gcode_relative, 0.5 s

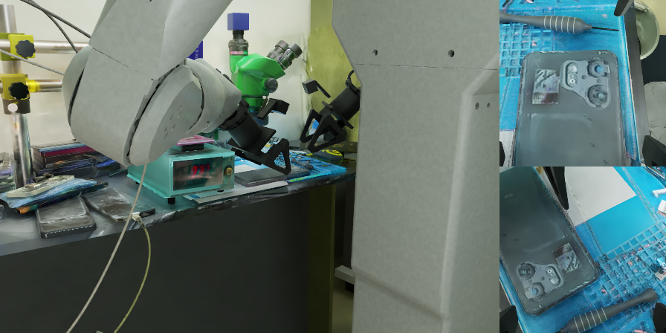R 419 -138 65, 36 60 -71, 86 -51 0, 89. L 413 -29 30, 2 -67 -74, -100 1 -3, 89. Camera -350 567 273, 79 -56 -25, -58 -82 0

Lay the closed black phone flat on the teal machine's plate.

T1 G91 G1 X-3.2 Y-8.5 Z-0.3 A-0.1 B-0.1 C-13.6 S74.1
T2 G91 G1 X-2.3 Y-3.4 Z-13.1 A-0.4 B-0.1 C-0.4 S83.4
